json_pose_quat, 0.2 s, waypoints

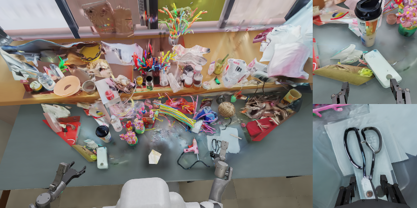R 328 -465 38, 52 -25 -82, -36 -93 5, 44. L 264 427 206, 75 -31 -59, -38 -92 0, 72. Camera 73 -28 1323, 46 -2 -89, -5 -100 0
{"right": {"position": [0.328, -0.465, 0.038], "rotation": [0.079, 0.938, -0.167, 0.292], "gripper": 0.044}, "left": {"position": [0.264, 0.427, 0.206], "rotation": [0.088, 0.874, -0.173, 0.446], "gripper": 0.072}}

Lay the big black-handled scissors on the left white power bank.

{"right": {"position": [0.331, -0.465, 0.034], "rotation": [0.079, 0.938, -0.166, 0.293], "gripper": 0.038}}
